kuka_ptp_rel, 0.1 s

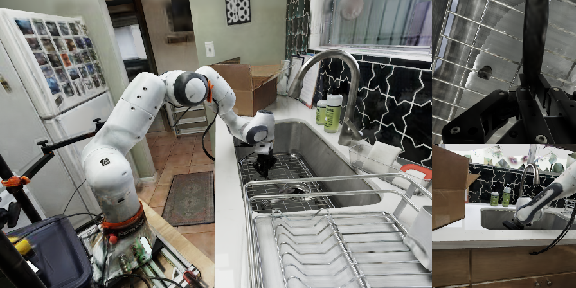R joints -8 45 -2 -98 6 144 100, 660 -100 53, 2 5 -100, 91 -40 -1, 16. Camera -119 -630 707, 60 67 -44, 70 -70 -12

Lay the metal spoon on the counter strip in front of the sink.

PTP_REL {A1 0.01, A2 -2.07, A3 0.00, A4 -0.84, A5 -0.20, A6 -1.29, A7 -0.73}
GRIP(0.2)
